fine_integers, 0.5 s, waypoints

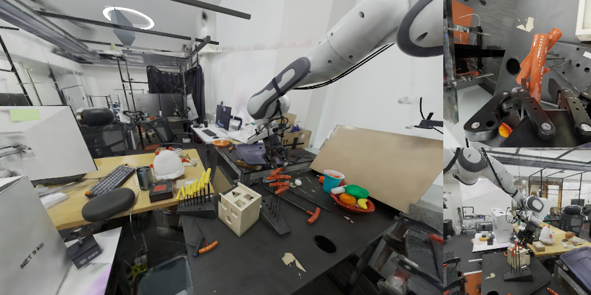R 569 -30 254, -55 14 -82, 83 3 -55, 35. Camera 324 529 564, 71 -61 -35, -65 -76 1
56922,-2987,25380,-18460,-18212,4192,3477

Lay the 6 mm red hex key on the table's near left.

56730,-2950,25678,-18462,-18183,4102,3435
